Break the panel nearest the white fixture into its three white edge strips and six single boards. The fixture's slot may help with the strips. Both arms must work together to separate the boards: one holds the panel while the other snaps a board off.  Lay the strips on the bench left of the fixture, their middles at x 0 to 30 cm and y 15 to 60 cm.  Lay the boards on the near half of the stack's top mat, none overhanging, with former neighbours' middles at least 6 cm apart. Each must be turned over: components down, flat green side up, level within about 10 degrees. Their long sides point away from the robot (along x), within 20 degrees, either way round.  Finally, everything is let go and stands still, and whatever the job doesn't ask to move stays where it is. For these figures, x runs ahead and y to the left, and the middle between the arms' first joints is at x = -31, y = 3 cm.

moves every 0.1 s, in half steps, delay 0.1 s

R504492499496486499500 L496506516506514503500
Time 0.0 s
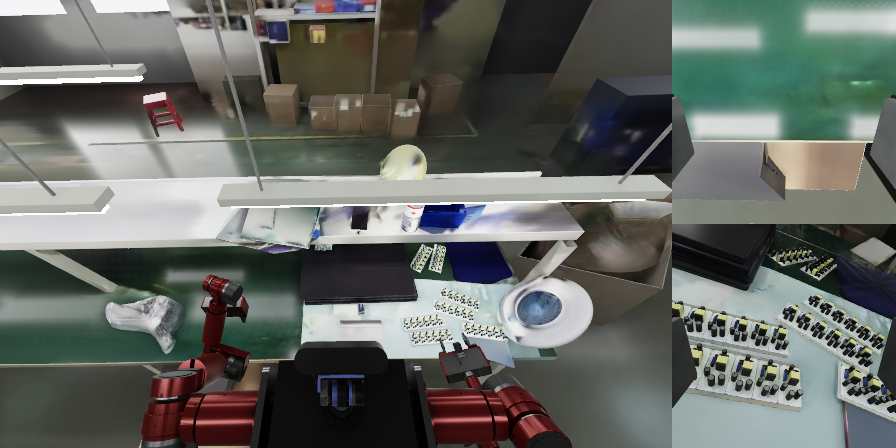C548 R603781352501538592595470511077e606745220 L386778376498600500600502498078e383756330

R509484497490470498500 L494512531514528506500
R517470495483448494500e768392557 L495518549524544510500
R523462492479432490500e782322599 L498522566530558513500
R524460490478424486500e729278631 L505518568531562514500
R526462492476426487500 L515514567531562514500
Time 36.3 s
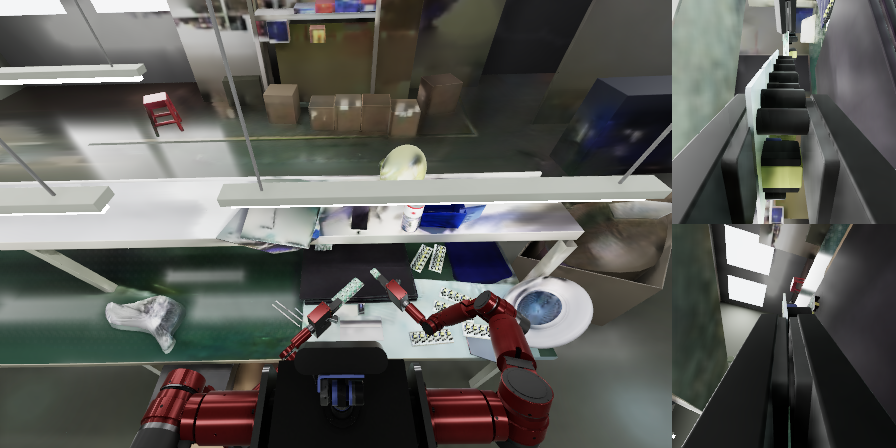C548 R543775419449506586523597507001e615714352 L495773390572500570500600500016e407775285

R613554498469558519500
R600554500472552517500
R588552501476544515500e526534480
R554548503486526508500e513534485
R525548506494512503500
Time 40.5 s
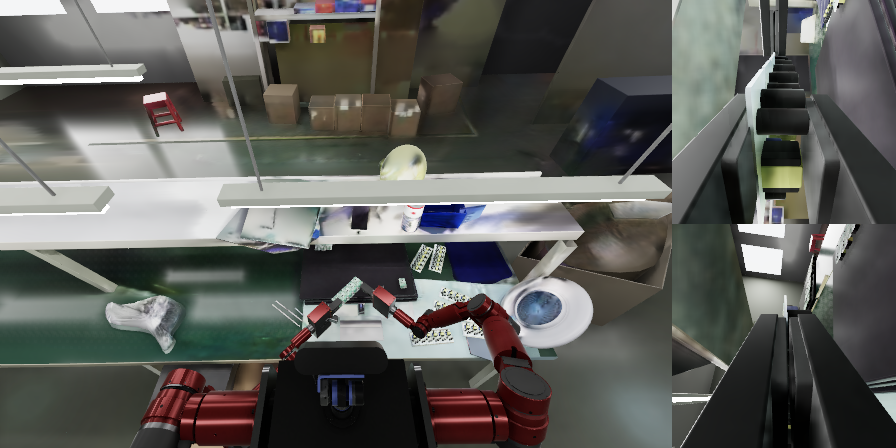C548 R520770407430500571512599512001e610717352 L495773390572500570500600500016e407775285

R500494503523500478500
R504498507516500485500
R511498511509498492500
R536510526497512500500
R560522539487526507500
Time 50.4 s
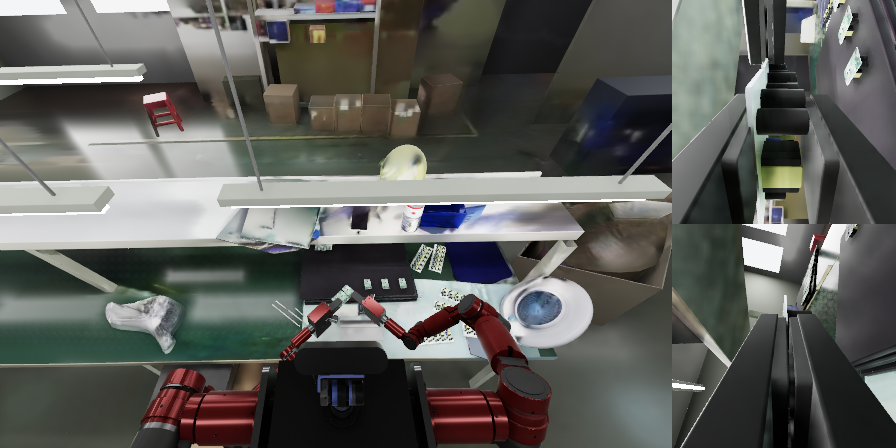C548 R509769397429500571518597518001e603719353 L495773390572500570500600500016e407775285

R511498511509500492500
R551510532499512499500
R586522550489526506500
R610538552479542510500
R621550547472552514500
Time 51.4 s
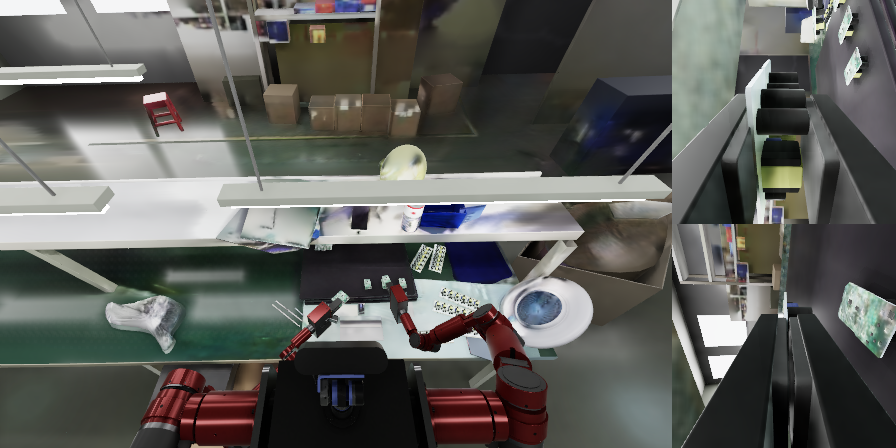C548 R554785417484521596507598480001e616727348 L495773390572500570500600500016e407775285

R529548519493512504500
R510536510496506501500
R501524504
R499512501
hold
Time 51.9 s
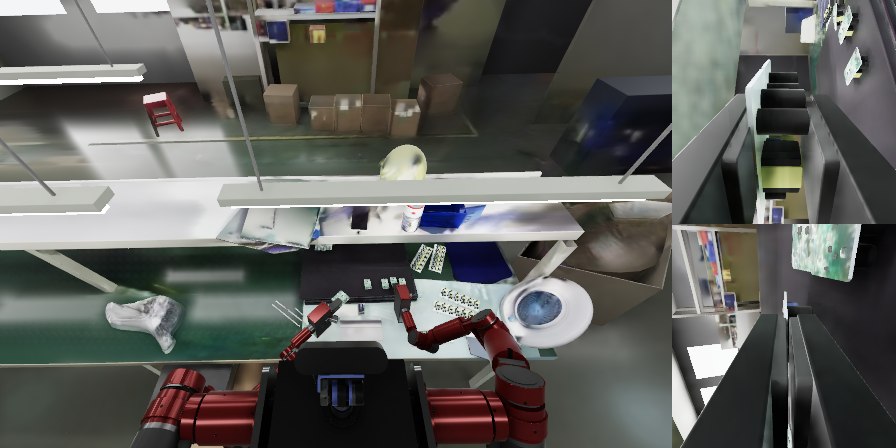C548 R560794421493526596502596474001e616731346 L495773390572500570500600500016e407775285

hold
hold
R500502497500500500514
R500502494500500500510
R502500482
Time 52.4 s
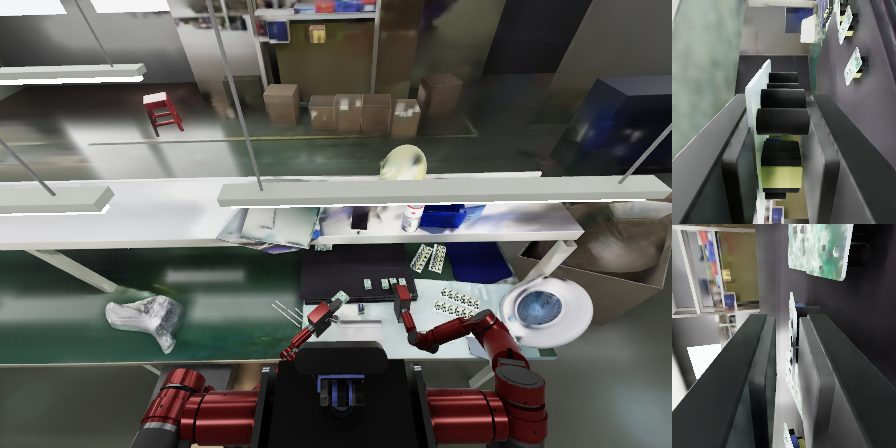C548 R560795421493526596502596474010e616731346 L495773390572500570500600500016e407775285

R503500472
R489470457503494500500
R474436447504488501500
R434440444510472504500
R400452444514460506500
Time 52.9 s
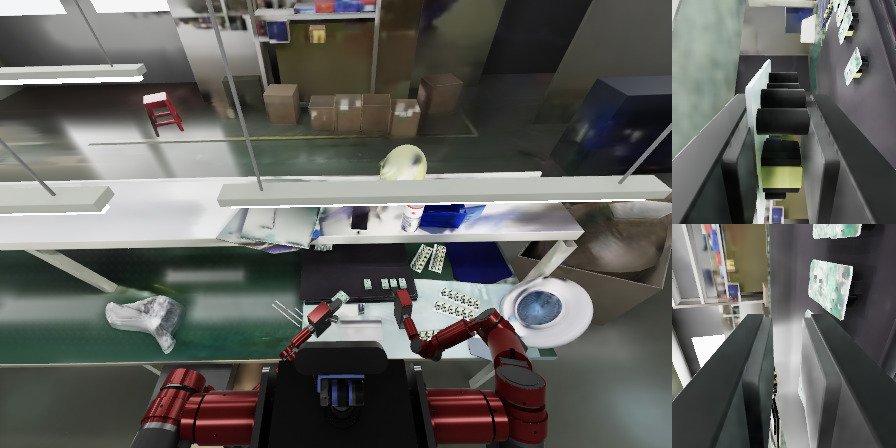C548 R555786410485523596502597477011e618729346 L495773390572500570500600500016e407775285

R386460441514456506500
R382462439515454507500
R382462436517454509500
R383460435515454507500
R390464448514460506500
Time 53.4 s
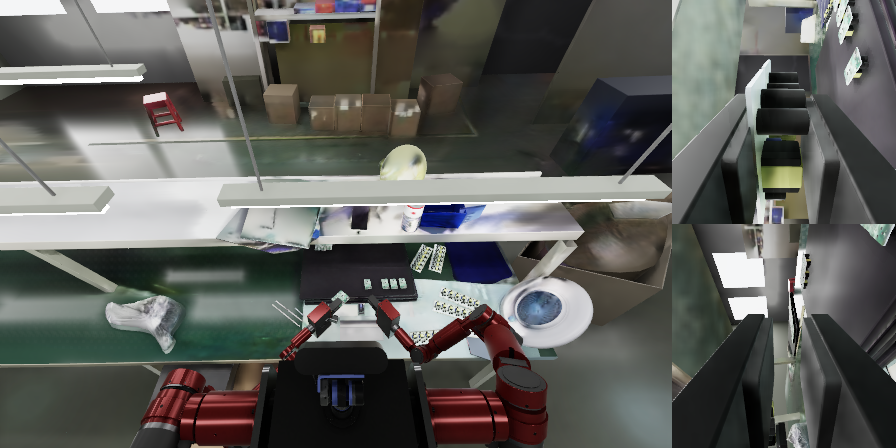C548 R524776393445508583502600492011e613727348 L495773390572500570500600500016e407775285

R399468462514466506500e465500507
R425482492507480504500e470504504
R453494524
R473496521
R486496511
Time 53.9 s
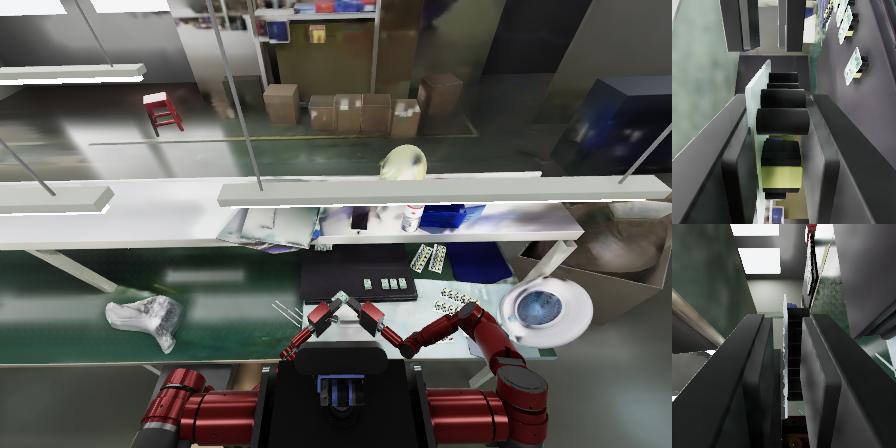C548 R504771390429500571500600499011e604727350 L495773390572500570500600500016e407775285

R494500506
hold
hold
hold
R500500500500500500489
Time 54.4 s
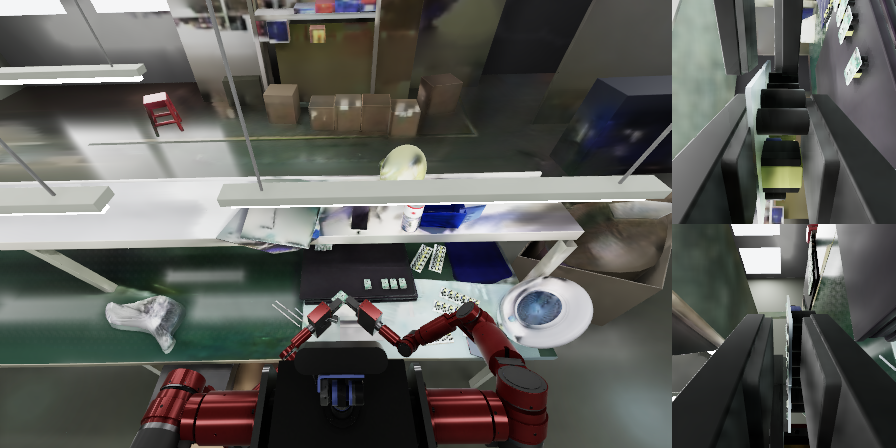C548 R503770391429500571500600500011e603727350 L495773390572500570500600500016e407775285

R501502501500500500489
hold
hold
R500498500506500494500
R500498500511500489500
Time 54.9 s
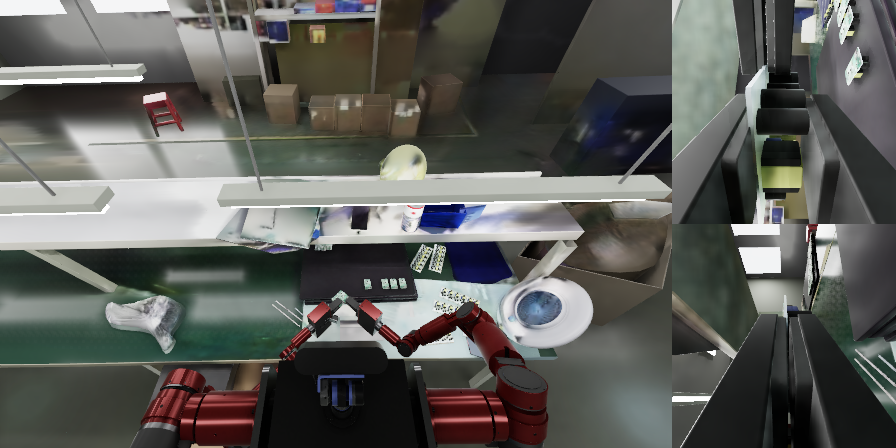C548 R503771391429500571501600500001e603726350 L495773390572500570500600500016e407775285

R500498500516500485500
R500496500519500482500
R501494501521500479500
R503494503523500478500
R507496507514498486500
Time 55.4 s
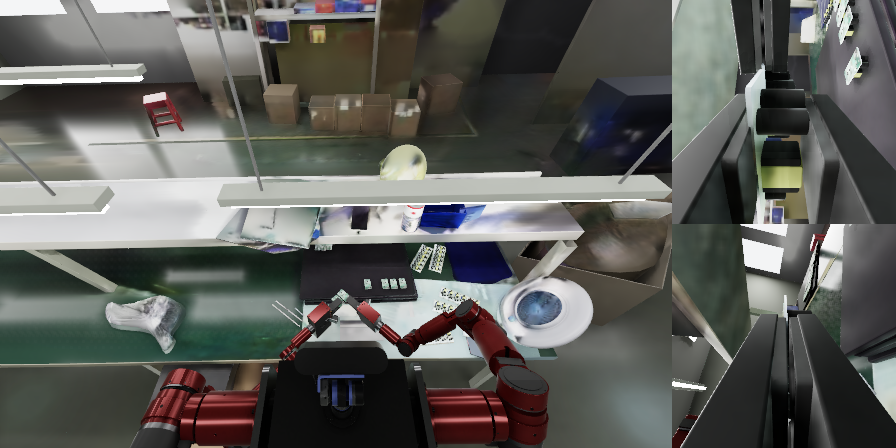C548 R504770392430500571517597517001e602725351 L495773390572500570500600500016e407775285

R511498511507498493500
R541512536499514499500
R566524556487526504500
R580538562479540510500
R587548563473554512500
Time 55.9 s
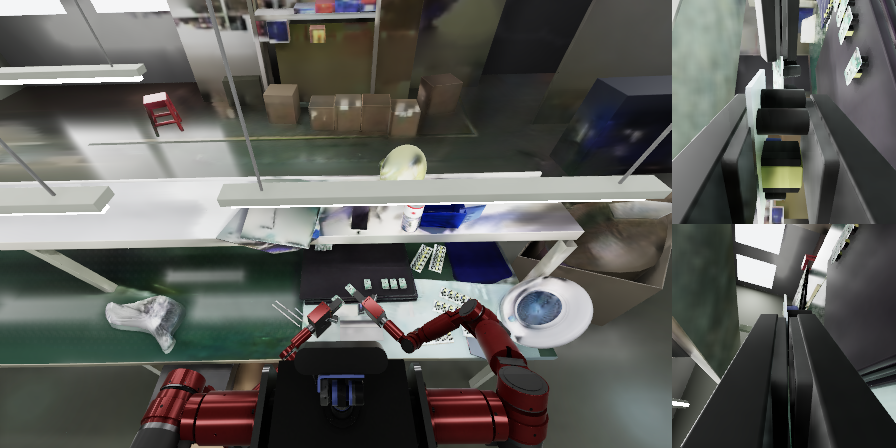C548 R514772401440503580521597512001e605725351 L495773390572500570500600500016e407775285

R586556559469558514500
R581556557469556514500
R572554550473550512500
R562550546477544511500
R536548532487526507500
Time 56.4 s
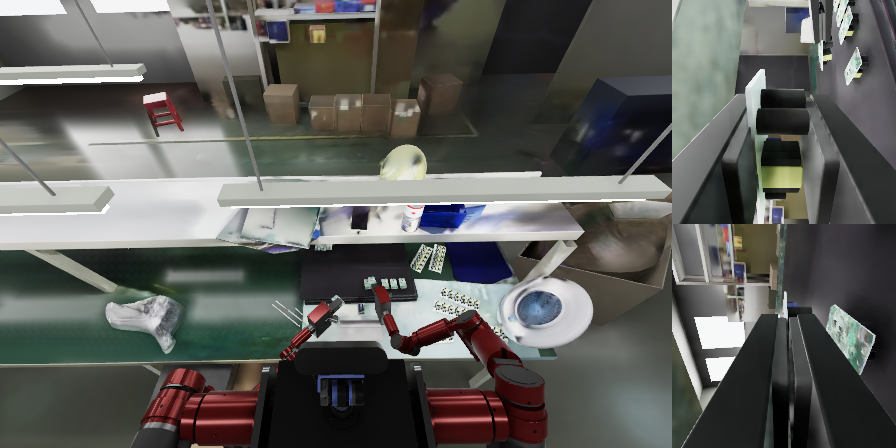C548 R536786417485522596506597479001e604734347 L495773390572500570500600500016e407775285

R513544519494510503500
R504532510e476500501
R500520506e480492505
R499506504
hold
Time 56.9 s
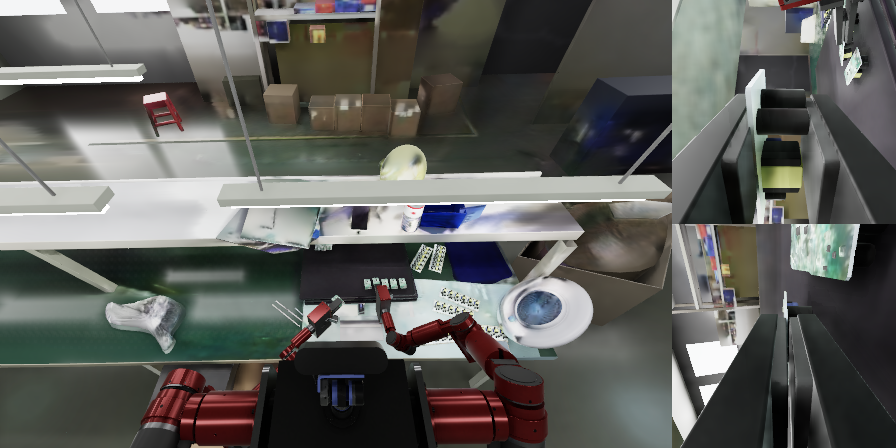C548 R540795421493526596502596474001e599736346 L495773390572500570500600500016e407775285

hold
hold
R500502497500500500514
R500502494500500500510
R500500483
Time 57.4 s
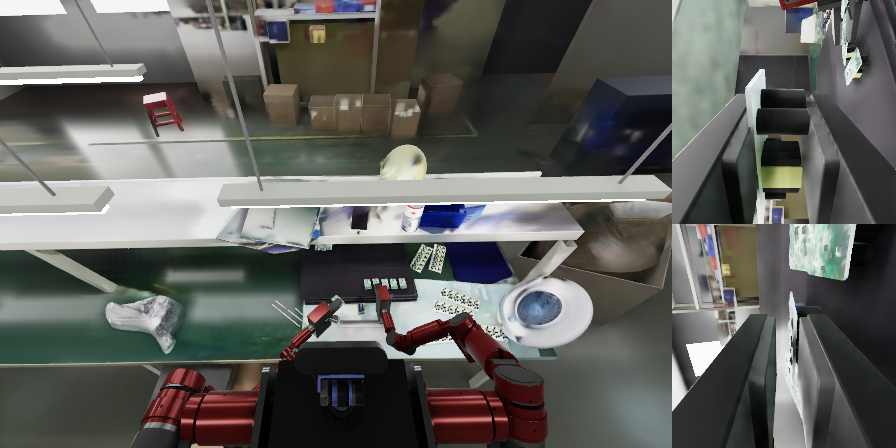C548 R539795421493526596502596474010e599736346 L495773390572500570500600500016e407775285

R502500473
R492470457501494501500
R484440446504488501500
R455440437510472504500
R427452428514458506500
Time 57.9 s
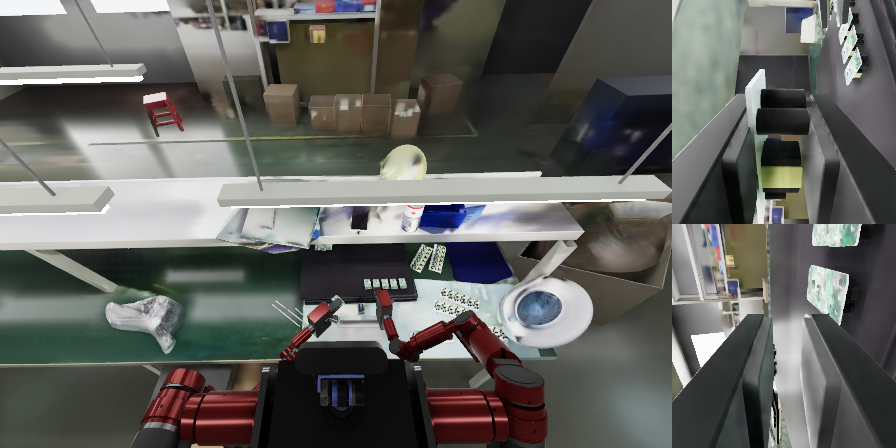C548 R536787410485523596502597477011e603734347 L495773390572500570500600500016e407775285

R420458424515454507500
R416460423517452509500
R415462421517452506500
R416462420517452506500
R423468441514462506500
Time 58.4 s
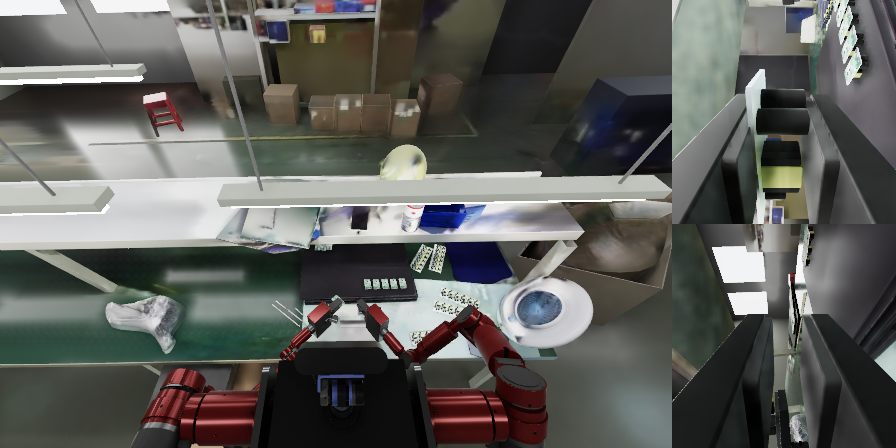C548 R513775388443507582502600493011e603730349 L495773390572500570500600500016e407775285

R430474465511470506500
R446484497506484503500
R464494521
R476496518
R487498510
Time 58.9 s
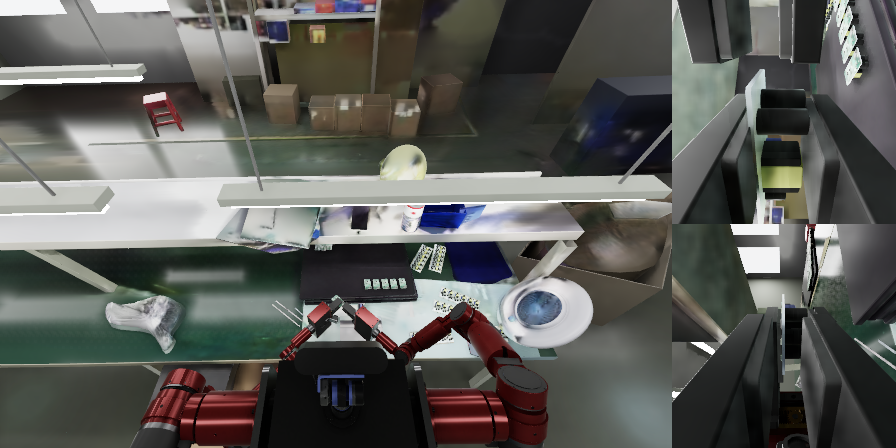C548 R499771385430500571500600500011e598727350 L495773390572500570500600500016e407775285

R496500504
hold
hold
hold
R499500501500500500489
R500498503500500500489
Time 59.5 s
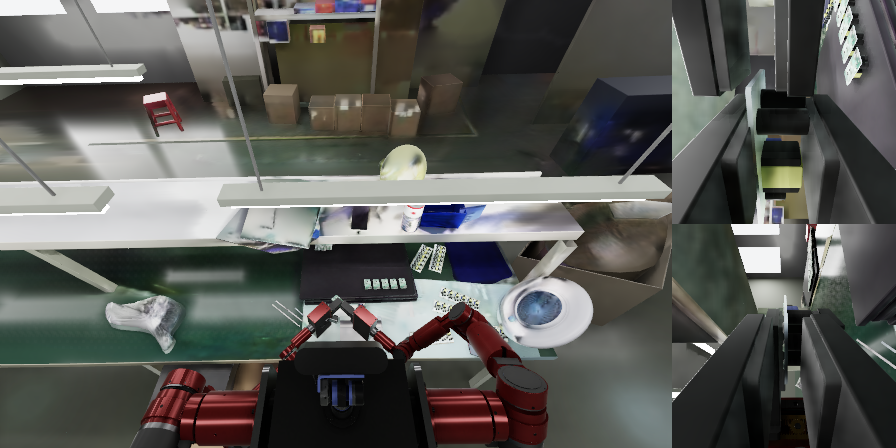C548 R498771386430500571500600500006e597727350 L495773390572500570500600500016e407775285

hold
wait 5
L501500501500500500515
L501500501500500500515
L500500500500500500508
hold
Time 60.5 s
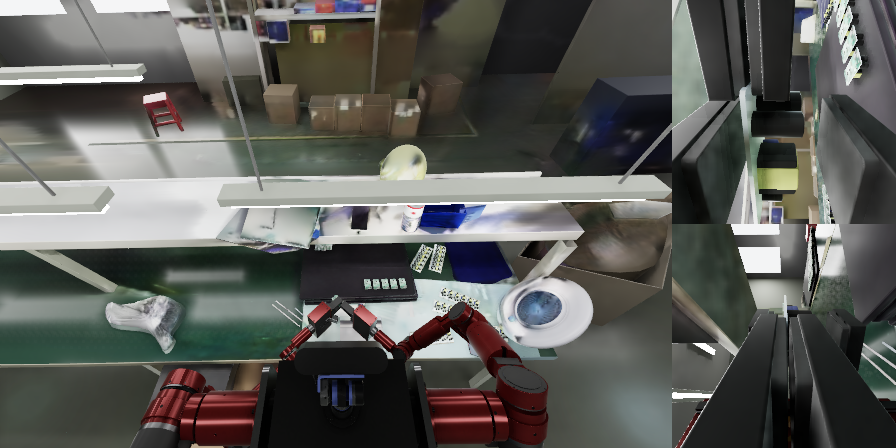C548 R498771386430500571500600500001e597727350 L496773390572500570500600500030e407775284

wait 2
L493500493
L486500486
R528516537494516497500 L475502474
R554530576489532494500 L466502469
R563546595482552493500 L465504464
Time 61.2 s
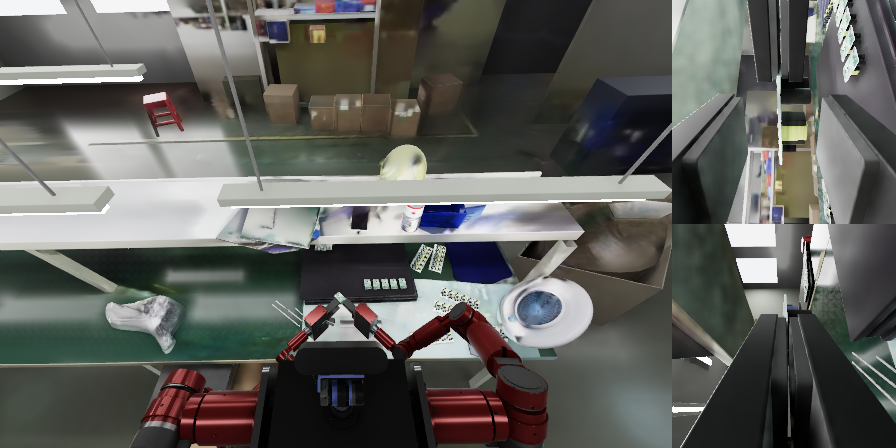C548 R502773392436503577501600497001e596728350 L491772387572500570500600500030e403776281

R563556601476568490500 L465504464
R553562591476566490500 L466504466
R544560585477560491500 L466504466
R526554558486538497500 L475502474
R507550533494518500500 L485502481
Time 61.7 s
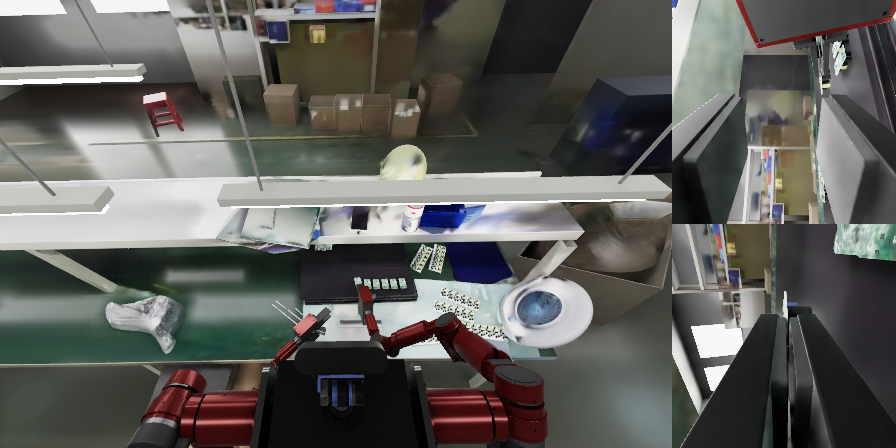C548 R518788417487524596503597476001e586736346 L483773378572500570500600500030e394776273

R503538517497508500500 L492502491
R497524506 L497502497
R499512501
Re491492503
Re493490504
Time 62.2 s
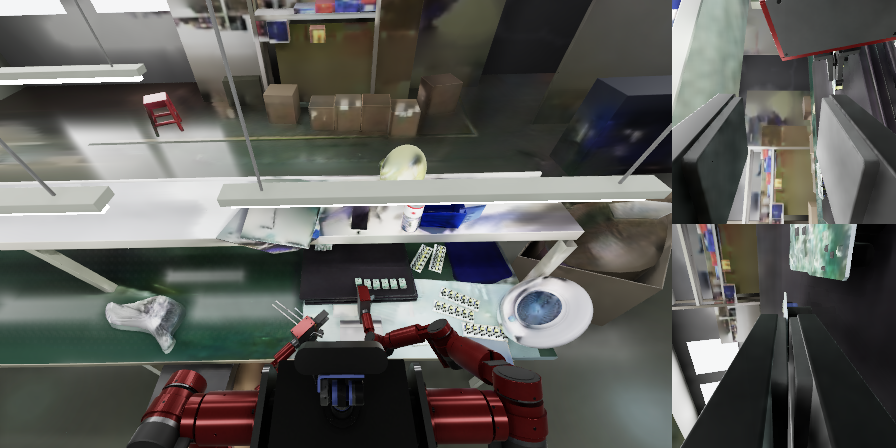C548 R519795421493526596502597474001e579740342 L481773376572500570500600500030e392776271

R497496500
hold
hold
hold
R500500497500500500514
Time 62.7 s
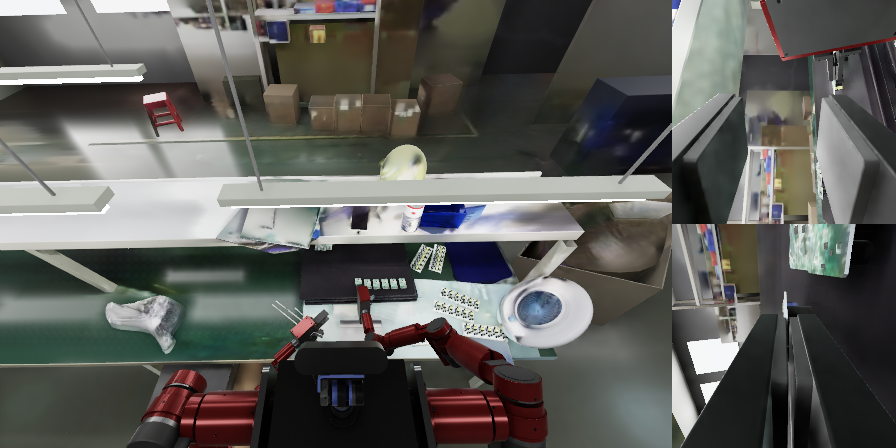C548 R518795421493526596502597474001e579739343 L481773376572500570500600500030e392776271

R500502494500500500510
R502500484
R503498472
R506482455
R509466444
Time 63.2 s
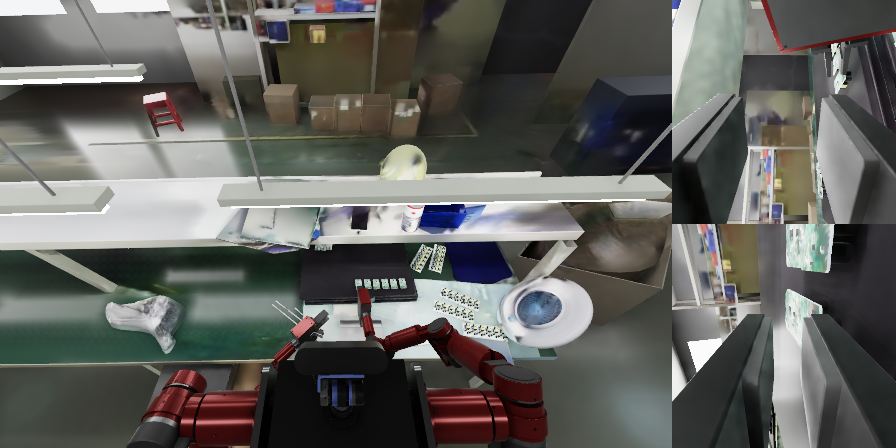C548 R519794416493526596501597474011e580739343 L481773376572500570500600500030e392776271

R511456436
R512450429
R509464446
R505478468
R503490486
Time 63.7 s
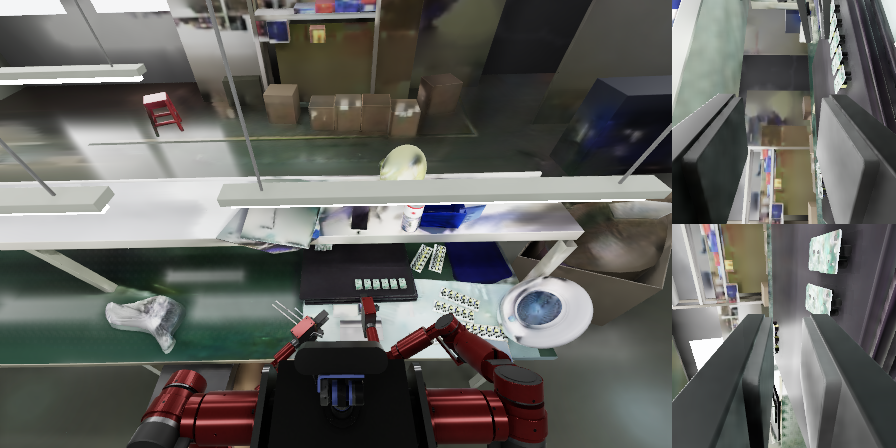C548 R521783401493526596501597474011e586737345 L481773376572500570500600500030e392776271

R501498496
hold
hold
hold
hold
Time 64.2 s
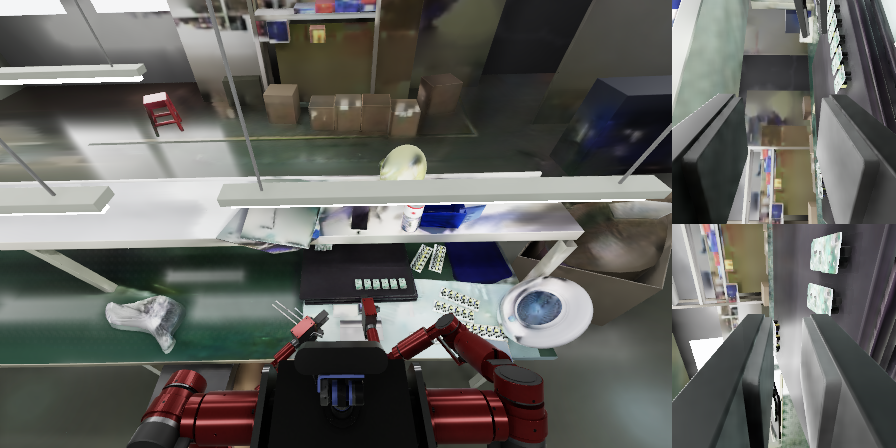C548 R521782400492526596501597474011e587737345 L481773376572500570500600500030e392776271

hold
hold
hold
hold
hold
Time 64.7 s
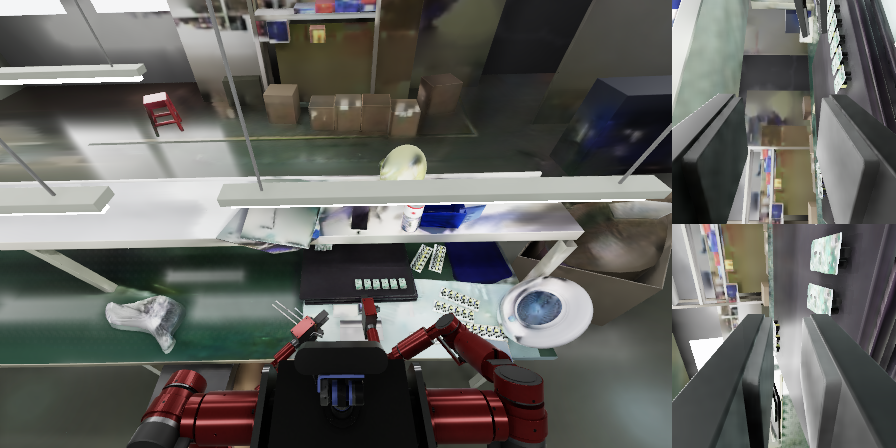C548 R521782400493526596502597474011e587737345 L481773376572500570500600500030e392776271

hold
hold
hold
hold
hold
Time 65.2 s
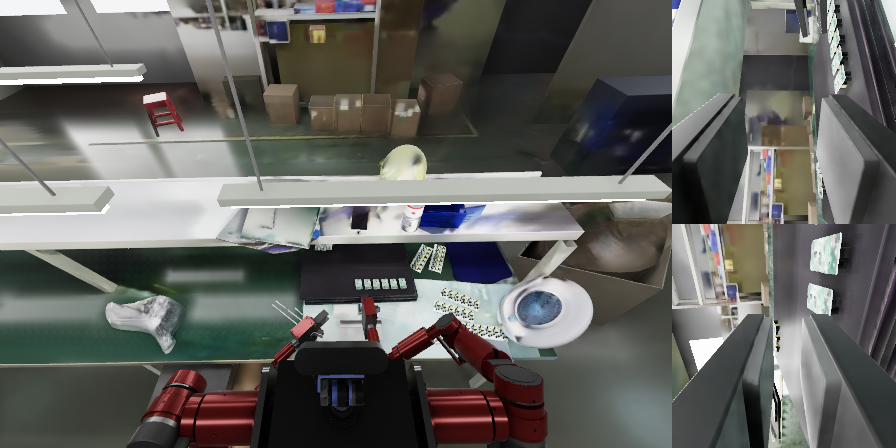C548 R521782400493526596502597474011e587737345 L481773376572500570500600500030e392776271

done
